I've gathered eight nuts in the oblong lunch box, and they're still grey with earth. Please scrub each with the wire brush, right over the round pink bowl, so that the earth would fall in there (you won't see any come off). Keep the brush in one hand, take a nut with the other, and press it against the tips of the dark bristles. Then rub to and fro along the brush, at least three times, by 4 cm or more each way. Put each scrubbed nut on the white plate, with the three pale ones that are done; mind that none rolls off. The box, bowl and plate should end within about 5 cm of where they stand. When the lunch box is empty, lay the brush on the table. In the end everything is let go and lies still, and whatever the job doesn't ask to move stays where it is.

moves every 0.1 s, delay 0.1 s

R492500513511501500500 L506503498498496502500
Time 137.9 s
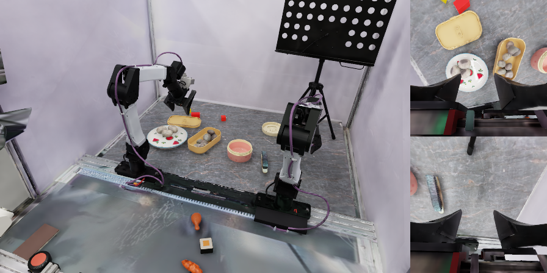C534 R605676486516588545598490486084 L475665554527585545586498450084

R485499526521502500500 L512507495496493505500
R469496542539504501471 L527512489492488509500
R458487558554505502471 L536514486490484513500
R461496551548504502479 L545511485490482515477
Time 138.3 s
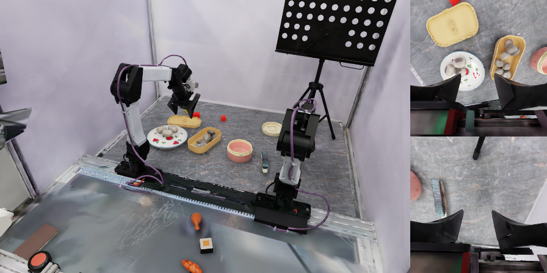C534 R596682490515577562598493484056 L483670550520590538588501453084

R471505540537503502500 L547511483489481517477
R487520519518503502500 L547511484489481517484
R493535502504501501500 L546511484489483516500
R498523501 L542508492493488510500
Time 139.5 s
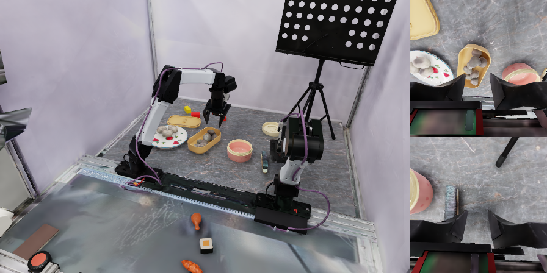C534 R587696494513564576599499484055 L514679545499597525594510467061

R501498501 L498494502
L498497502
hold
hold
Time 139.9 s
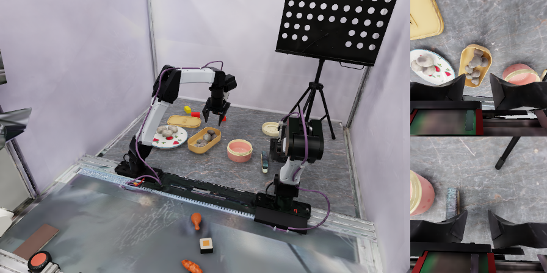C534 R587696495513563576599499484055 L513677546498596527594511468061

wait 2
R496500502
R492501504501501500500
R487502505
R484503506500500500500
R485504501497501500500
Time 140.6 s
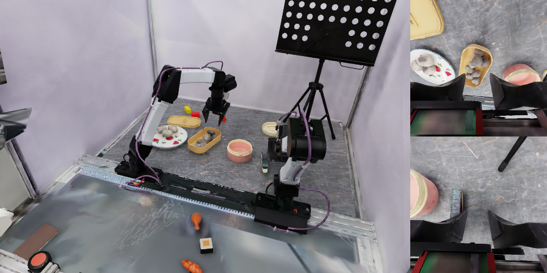C534 R583695496512562578599499485055 L513677546498596527594511468061

R486503496496503500500
R486498496496503500500
R486494496496503499500
R487491498498503499500
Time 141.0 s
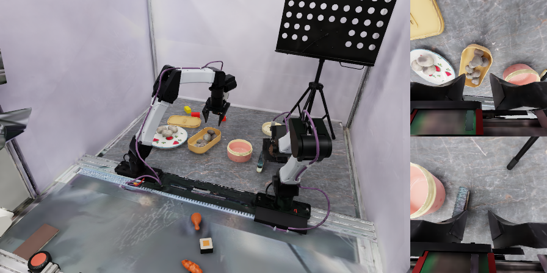C534 R578696495512564576599498485055 L513677546498596527594511468061

R487489500500504499500
R487490497499504499500
R487490494498504499500
R486488489497504499500
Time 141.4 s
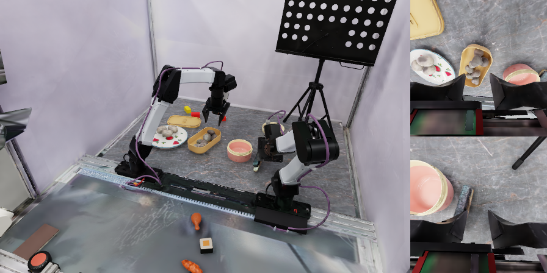C534 R573694494513564576599498485055 L513677546498596527594511468061

R486486484496505499500
R480484485498502500495
R475483488500499500495
R484489492
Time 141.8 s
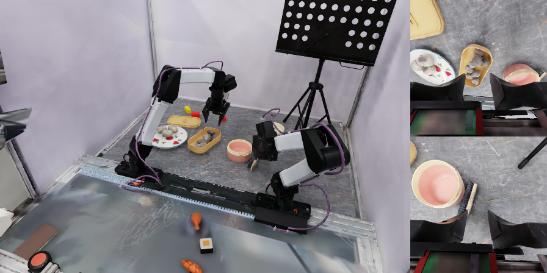C534 R564689491510563577599499488051 L513677546498596527594511468061

R495494495
R504496499499504499500
R505496500500504499500
R504495501500503499500
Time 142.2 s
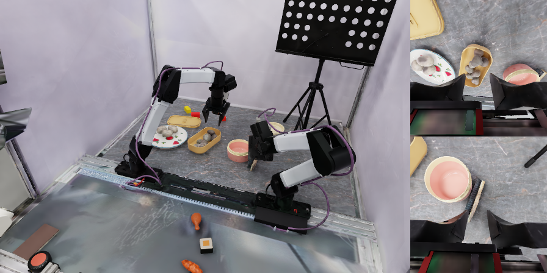C534 R562688489509564577599500489051 L513677546498596527594511468061

R503495502
R503496502
R501497502
hold
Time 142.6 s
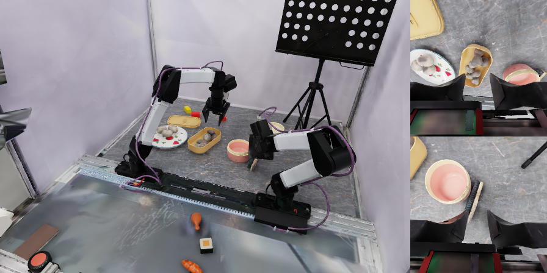C534 R562687490511563577599499487051 L513677546498596527594511468061

R501502499
hold
hold
hold
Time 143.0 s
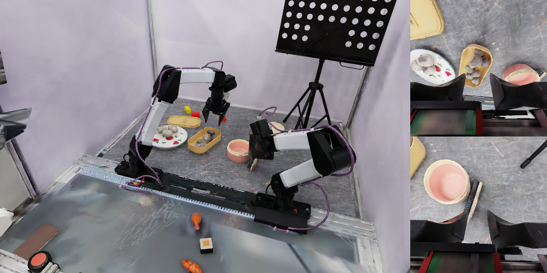C534 R563687490511564576599498487051 L513677546497596527594511468061

hold
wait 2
R501501502503513500500
R503503504505527500500
R500509503504534499500
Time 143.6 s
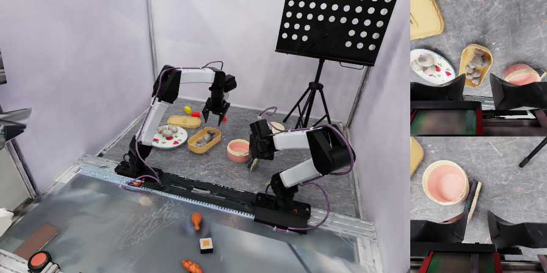C534 R562687490517563576598499479051 L513677546497596527594511468061

R498512502504536499500
R495515503503522500500
R490514506504509502500
R493517504503501502500
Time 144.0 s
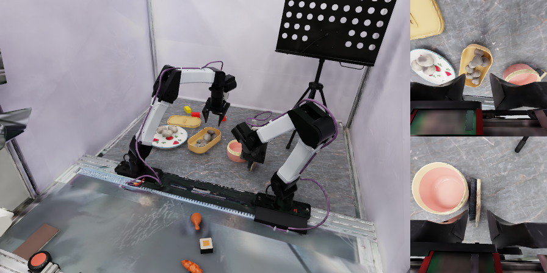C534 R557694492534564569591497458051 L513677546497596527594511468061

R494521502
R498518498
R501514495
R502507495
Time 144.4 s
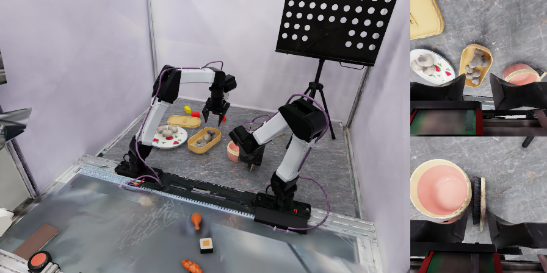C534 R556697493533563570591498458051 L513677546497596526594511468061

R503506495
R504507493
R504507493
R504506493
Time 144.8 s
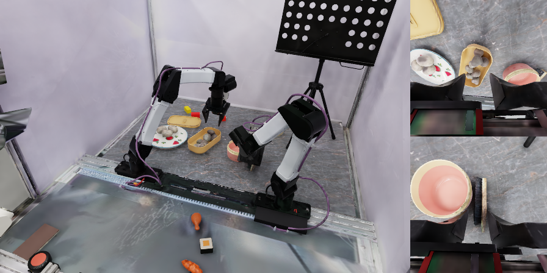C534 R556698493533563571591499459051 L513677546497596526594511468061

R503503495
R502501498
hold
hold
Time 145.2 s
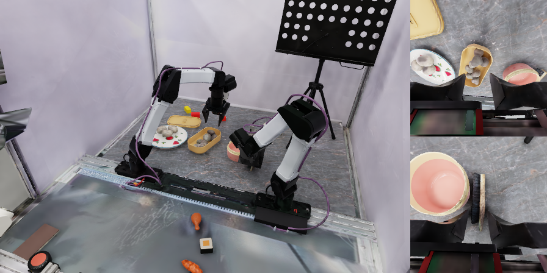C534 R556699492533563570591498459051 L513677546497596526594511468061

hold
R501500500499500500460 L505501510506492492488
R500500500499500500460 L510503520513483485488
R506488494496500498462 L502508517514481485491
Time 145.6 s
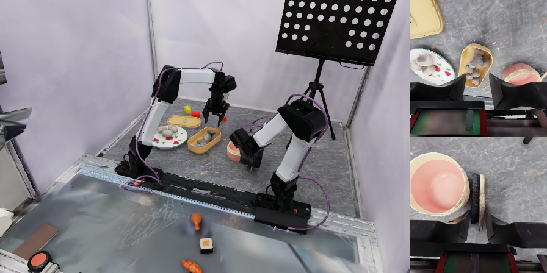C534 R556698492533563570591498459032 L512681545497596526595511471049

R511477488493499495470 L496505517514481486500
R501464494496491506470 L498497518513486489500
R485454504500483518470 L502492520511490491500
R475452508503474529490 L507490520509493493500
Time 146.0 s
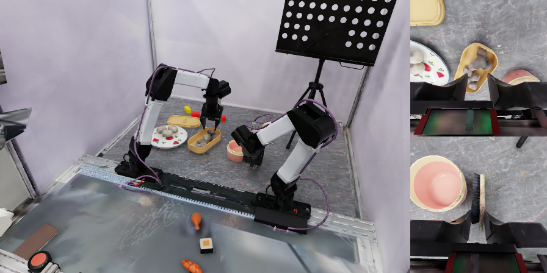C534 R558690490528564571592503462032 L510684545501595532598505483049

R468453507505467535490 L506491516507495495500
R467457501505462536490 L502492513506496497500
R467459496506460535490 L501492513506496498500
R468464493507459534490 L501493511505497498500
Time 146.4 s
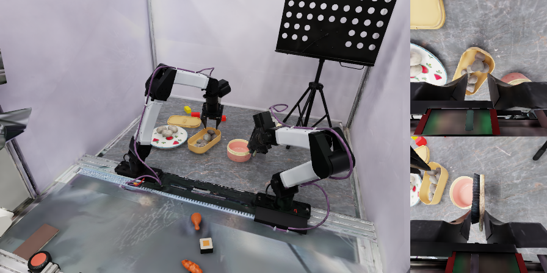C534 R556676493492562578591537480032 L511683547503593535599503486049

R468465493509459534490 L501494508504498498500
R469469495511460534490 L501495505
R469470498513461533490 L501496502
R471476502514463532490
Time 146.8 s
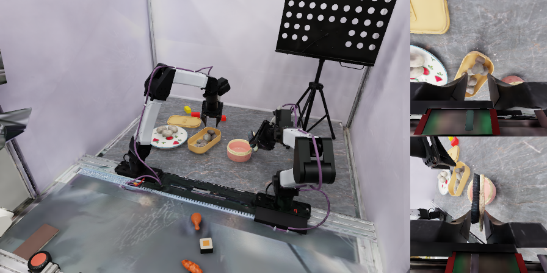C534 R555672494457552574577564500032 L511681549504592539599501488049

R474478505515466531490
R478483509516469529490 L500502499
R482483513517473528490 L500502499
R487495514511481523490 L500502499
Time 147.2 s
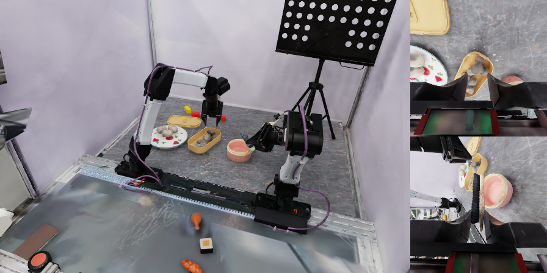C534 R551675498431535563554583513032 L511681549504592539599501488049

R493505513504489518490 L500502499
R496498507505493511490 L500502499
R498489503507494507490 L500502499
R498482499509494504490 L500502499
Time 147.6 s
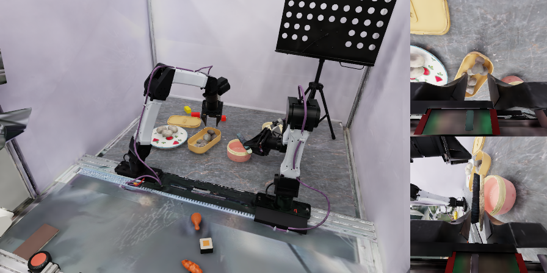C534 R550681502425527560542590512032 L511681549504592539599501488049

R497484497508493503490 L500502499
R497487495506493503490 L500502499
R497488495506493503490 L500502499
R498489495505494503490 L500502499
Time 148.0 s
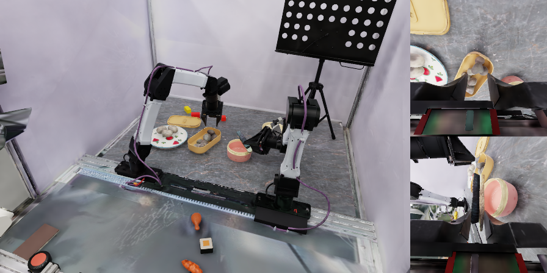C534 R550679502423524560541590516032 L511681549504592539599501488049

R498492496504495502490
R498495497502496502490
R498497498
hold
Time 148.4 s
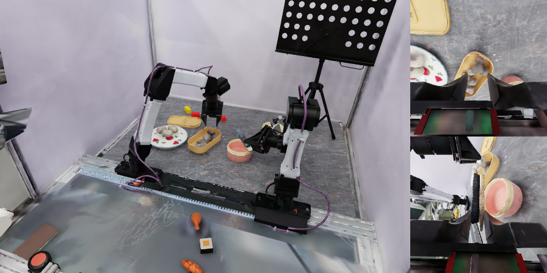C534 R549677501420521557538590521032 L511681549504592539599501488049

hold
R501501502
R501501502
R501501502
R501501502
R501501502
R501501502
R501501502
R501501502
hold
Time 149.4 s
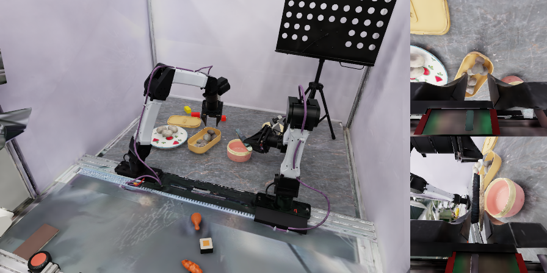C534 R549677501420520556538590521032 L511681549504592539599501488049

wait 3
L501507501
L503513503501500499500
L503520504
L503525504
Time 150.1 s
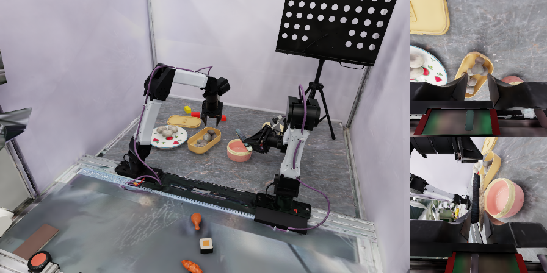C534 R549677501420520557538590521032 L511683549504592539599501488049

L502526503500500499500
L500525503500500500500
L501517503
L502510504
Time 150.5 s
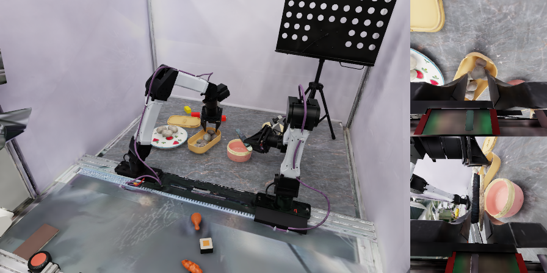C534 R549677501420520557538590521032 L510691548502593538599502488049

L502504505
L502502505
L501502504
L500502503
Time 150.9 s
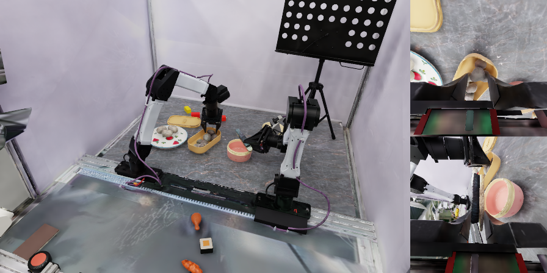C534 R549677501420521557538590520032 L511691549503592538599501488049

L500502503
L500502502
hold
hold
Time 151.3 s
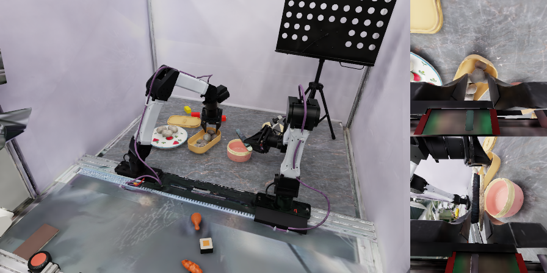C534 R549677501420521557538590520032 L511692549504592539599501488049

hold
hold
hold
L500500500500500500460
L500500500500500500460
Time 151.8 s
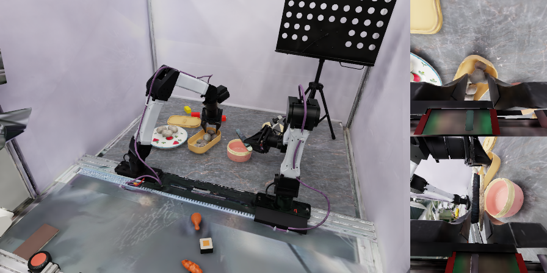C534 R549677501420521557538590520032 L511692550504592539599501488038

L500500500500500500463
L500500500500500500463
L500500500500500500463
L496489497499500502490
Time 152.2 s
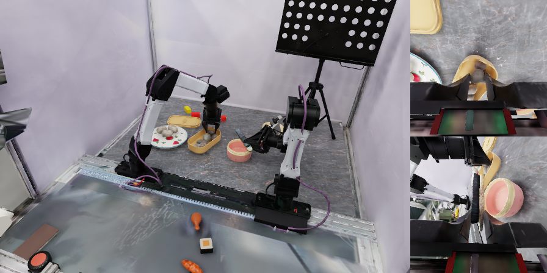C534 R549677501420521557538590520032 L511692550504592539599501488038

L493477495498500503490
L494462496500500502490
L498448499502501499490
L515424507518504486490
L529402511532507474490
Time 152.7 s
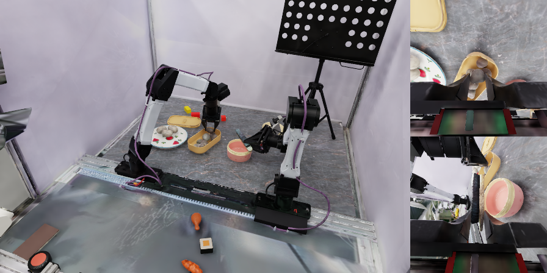C534 R549677501420521557538590520032 L510686549502593537599503487038

L543396493539505467490
L555401474541503464490
L561420455538503466490
L560438447534502469490
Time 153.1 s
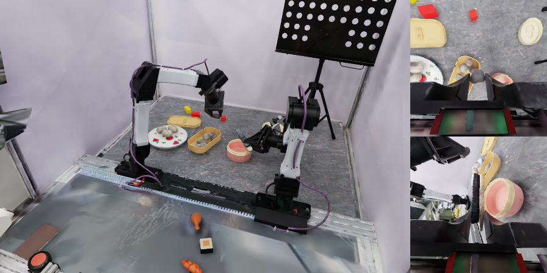C534 R549677501420521557538590520032 L523661541531570564595482474038

L554454453531501470490
L552458461530500470490
L541481471522502478490
L531500477516504487490
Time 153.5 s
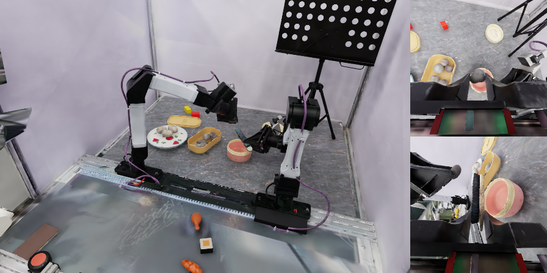C534 R549677501420521557538590520032 L539658522549546574587474458038

L519502491510501492490
L510502498507500495490
L506491501505498495490
L505483501504498493490
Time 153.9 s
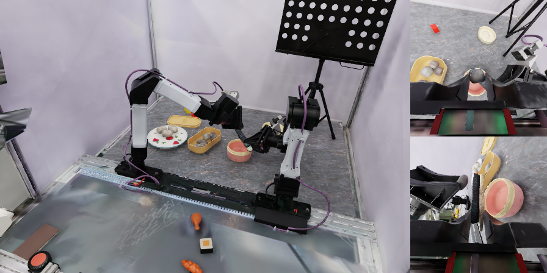C534 R549677501420521557538590520032 L542663521552540576586475455038

L504484500503498494490
L504486499502499495490
L503488498502499496490
L502490498501500497490
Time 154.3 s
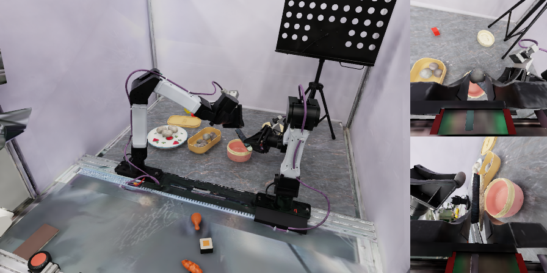C534 R549677501420521557538590520032 L543661521552537577585473455038

L501492499
L500493500
L500494500
L500494500
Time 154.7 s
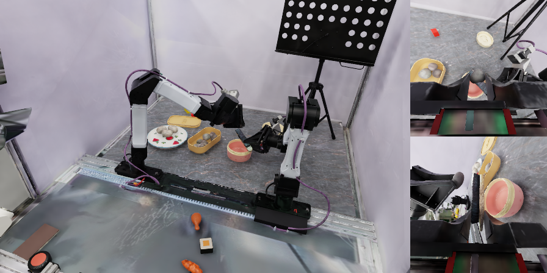C534 R549677501420521557538590520032 L543661521552536577585473455038

L500494500
L500495500
L500495500
L500497500
hold
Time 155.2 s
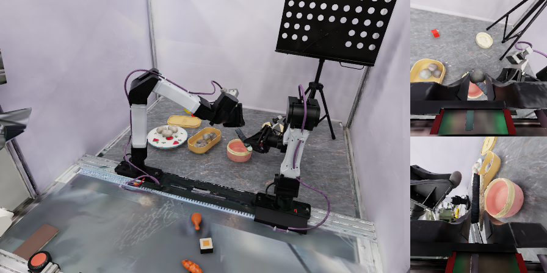C534 R549677501420521557538590520032 L543659521553536577585472455038

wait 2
L500505488500502499490
L500509476500503499490
L502516468500505498490
L502524467500507498490
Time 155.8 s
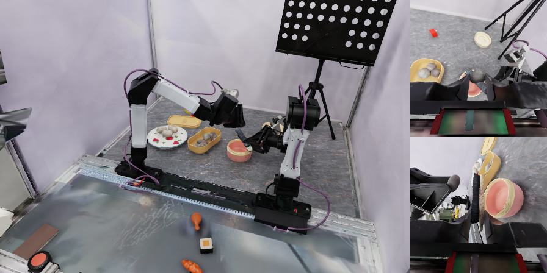C534 R549677501420521557538590520032 L544659515556535575583472451038

L501528479500504499490
L500527489499502501490
L501520496
L500520498
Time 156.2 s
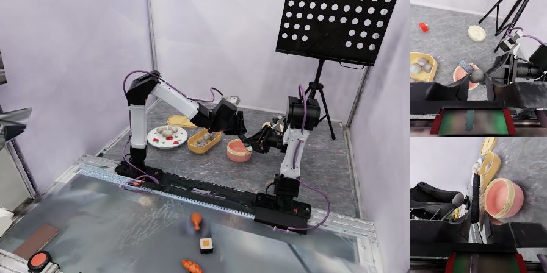C534 R549677501420521557538590520032 L545662510560534573580471448038

L499521498
L498522498499500503490
L498522498499500503490
L498521499499500503490
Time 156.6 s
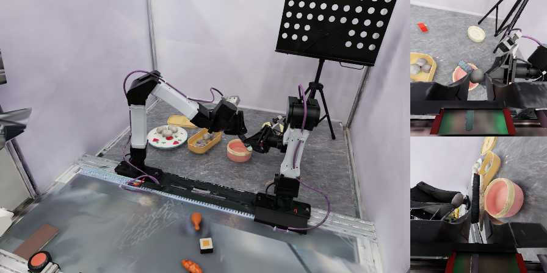C534 R549677501420521557538590520032 L545664510560534573580471448038

L498515499
L500506499
hold
hold
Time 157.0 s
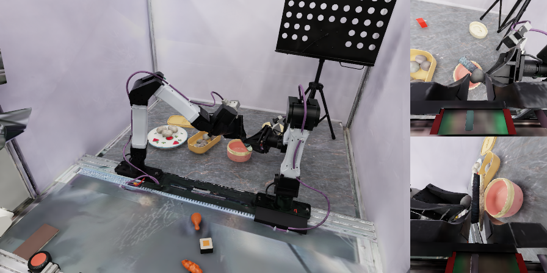C534 R549677501420521557538590520032 L544667510559535573581472448038

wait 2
R499493500501499502490
R498486501501499505490
R497489498500498504490 L497500509500498501490
R497493496501497502490 L494501518500495501490
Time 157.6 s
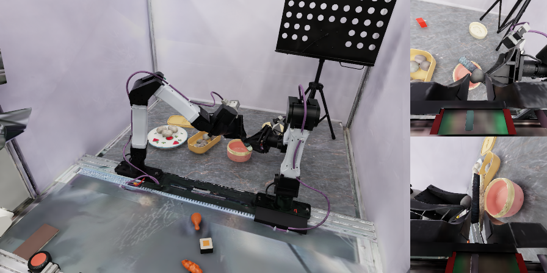C534 R549676502421520557536592518032 L545667510559534573581471449038

R496496494501495501490 L487503536500491502490
R495497492501495502490 L481503552500487502490
R496495494502496502490 L483503544500489502490
R496494496503497501490 L489503523500495503490
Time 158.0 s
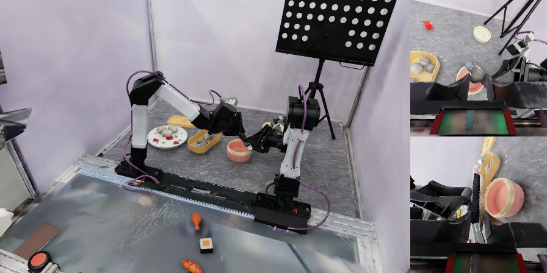C534 R549676502421520557536592517032 L542666520552534578585470457038

R497494497503497501490 L504504479500506503490
R497494498504498500490 L513504451500513503490
R498494499504498500490 L515505443500515504490
R498493500504499500490 L513505448500514504490
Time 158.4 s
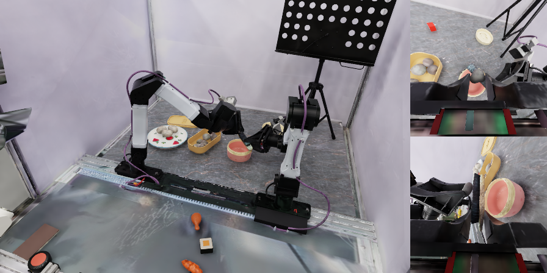C534 R549676502420520557536592518032 L545666511558534574581470450038

R497495497503497501490 L499505495500502504490
R496497495501496501490 L491505529499495503490
R495497493501496501490 L484506549499490503490
R495498491501495501490 L478505563499486503490
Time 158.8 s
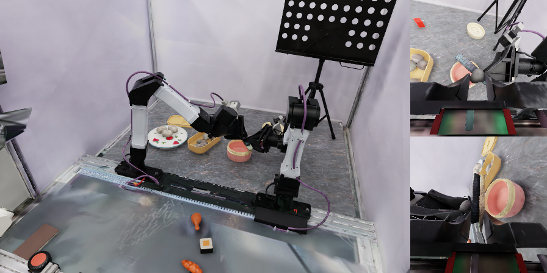C534 R549676501420520557535592518032 L544666511558534574581470450038

R496497494501496501490 L483505542500490503490
R497496496502497501490 L491505516500497504490
R497495498503498500490 L505505476500507504490
R498494499503498500490 L514505449500514504490
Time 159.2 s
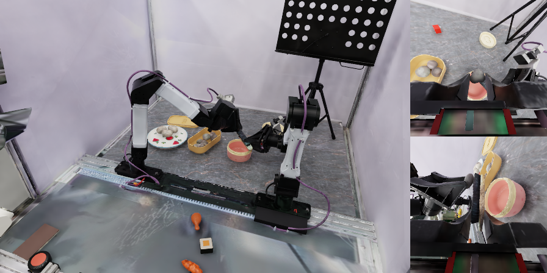C534 R549676501420520557535592517032 L541666522551533579585469458038

R498494500504499500490 L515505442500516504490
R499493501504499500490 L512505449500514504490
R497495498503498500490 L498505496500502504490
R497497497501498500490 L491506527499495504490
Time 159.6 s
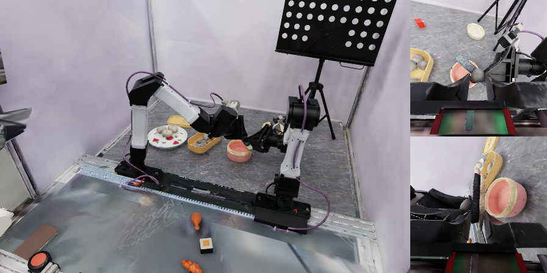C534 R549676501419519556534592518032 L545666507560533573580470448038

R496498495501497501490 L484506548499490504490
R496499493500496501490 L478506561499487504490
R496497495501497501490 L483505542499491504490
R497496497502497501490 L490506518500496505490
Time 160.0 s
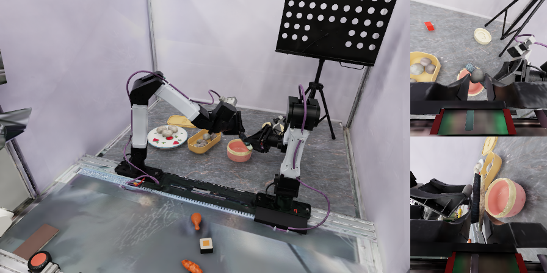C534 R549676501420519556535592518032 L541666521552533579585469458038

R497495498502498500490 L505506476500507505490
R498495500503499500490 L514505448500514504490
R498494501503499500490 L516505441500516504490
R499493502504500500490 L512505449500514504490
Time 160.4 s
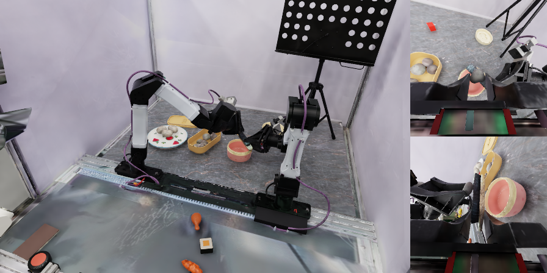C534 R549676501420519556534592518032 L545666510559533574581469450038

R497495499503498500490 L498505496500502504490
R497497497502498500490 L491506528499495504490
R496498495501497500490 L484506548499490504490
R496498494501496501490 L478506561499487504490
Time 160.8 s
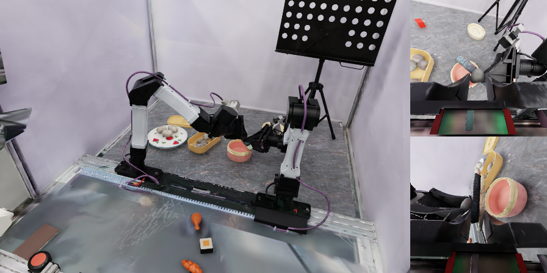C534 R549676501419519556534592518032 L544666511558533575581469451038

R496497495501497501490 L484505541499491504490
R497496498502498500490 L492506516499497504490
R497495499503498500490 L506505475500508504490
R498495500503499500490 L515505448500515504490
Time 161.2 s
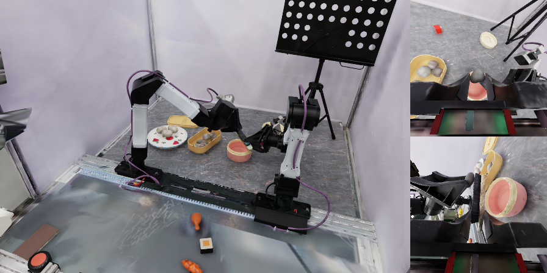C534 R549676501419519556534592517032 L541666522550533580586469459038

R498494501504500500490 L516505441500516504490
R499494502504500500490 L513505448500515504490
R497496499503498500490 L499505494500503504490
R497498496501498500490 L491506526499496504490
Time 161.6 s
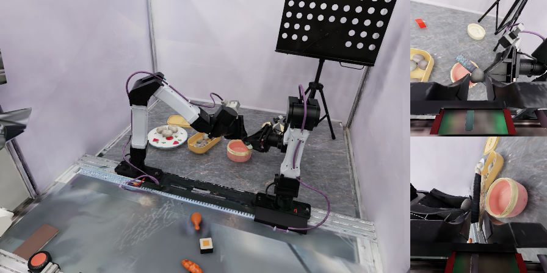C534 R549675501419518556533592518032 L545666507560532573580470448038

R496499495501497500490 L484506547499490504490
R495499493500496501490 L478506560499487504490
R498503496502498498490 L477501545499489505490
R500506500503500495490 L478496524499494507490
